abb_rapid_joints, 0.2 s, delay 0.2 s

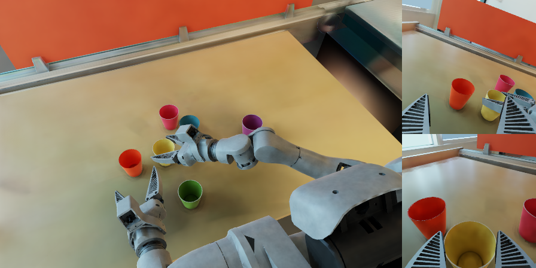R joints -53 -25 -47 -123 47 -53 -26, 509 157 79, 62 58 -53, 69 -73 0, 88. L joints 140 -18 -9 -166 -16 31 -11, 357 263 169, 93 1 -37, 13 -94 31, 119. Camera -57 209 903, 56 -20 -80, -34 -94 0
T_ROB_R: MoveAbsJ [-52.6,-25.4,-47.3,-123.5,47.2,-53.4,-25.7], vmax, fine, tool0;
T_ROB_R: g_MoveTo 88.2;
T_ROB_L: MoveAbsJ [140.3,-17.8,-9.2,-166.3,-16.5,30.7,-11.3], vmax, fine, tool0;
T_ROB_L: g_MoveTo 119.0;

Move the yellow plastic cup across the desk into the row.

T_ROB_R: MoveAbsJ [-52.4,-25.7,-47.6,-123.4,46.9,-53.0,-24.8], vmax, fine, tool0;
T_ROB_R: g_MoveTo 120.0;
T_ROB_L: g_MoveTo 118.9;
